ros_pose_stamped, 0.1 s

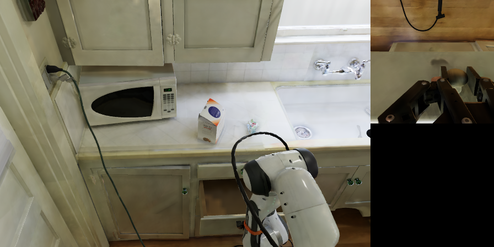R 405 -214 -264, 23 -13 -97, 54 84 1, 32. Camera 25 421 1064, 59 -42 -69, -58 -81 0
pose: {position: {x: 0.4047, y: -0.2145, z: -0.2635}, orientation: {x: 0.279, y: 0.951, z: -0.032, w: 0.128}}
gripper: {position: 0.0315}

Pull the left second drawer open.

pose: {position: {x: 0.3802, y: -0.2011, z: -0.2634}, orientation: {x: 0.279, y: 0.955, z: -0.029, w: 0.100}}
gripper: {position: 0.0000}
